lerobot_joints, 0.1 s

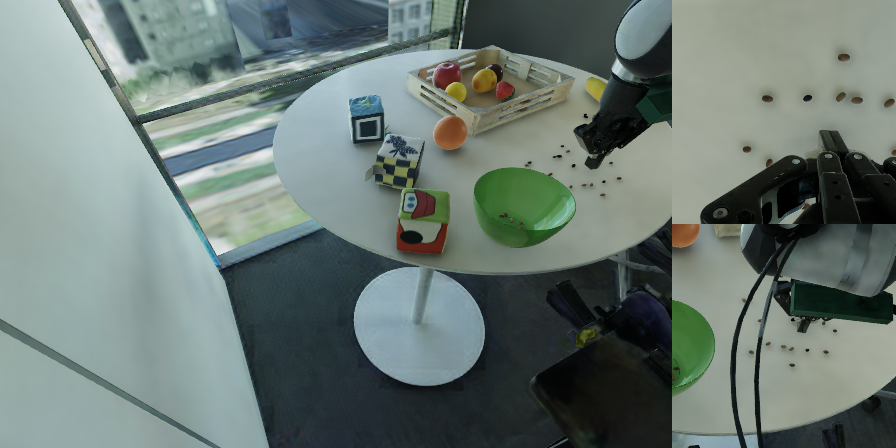R joints 0 20 -8 -140 7 160 -5, 474 -82 33, 0 -1 -100, 15 99 -1, 4. Camera 115 517 471, 67 -15 -73, -32 -94 -10
{"j1.pos": -0.3, "j2.pos": 19.9, "j3.pos": -8.2, "j4.pos": -140.4, "j5.pos": 7.4, "j6.pos": 160.0, "j7.pos": -4.7, "grip.pos": 4}

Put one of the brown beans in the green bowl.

{"j1.pos": 3.7, "j2.pos": 9.9, "j3.pos": -8.2, "j4.pos": -145.5, "j5.pos": 2.6, "j6.pos": 155.3, "j7.pos": -4.3, "grip.pos": 0}
